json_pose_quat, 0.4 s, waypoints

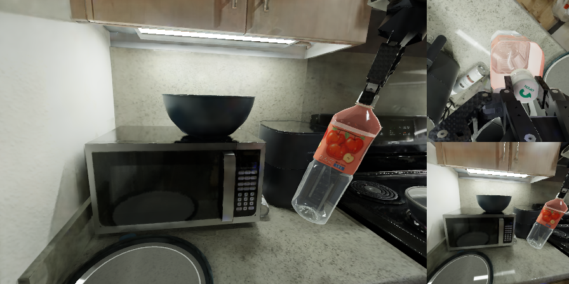R 425 36 408, 22 13 -97, -41 91 2, 31. Camera 181 494 402, 88 -43 -21, -44 -90 3
{"arm": {"position": [0.425, 0.036, 0.408], "rotation": [0.124, -0.208, 0.969, 0.039], "gripper": 0.031}}

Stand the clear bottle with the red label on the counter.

{"arm": {"position": [0.474, 0.024, 0.323], "rotation": [0.004, -0.194, 0.981, 0.005], "gripper": 0.000}}
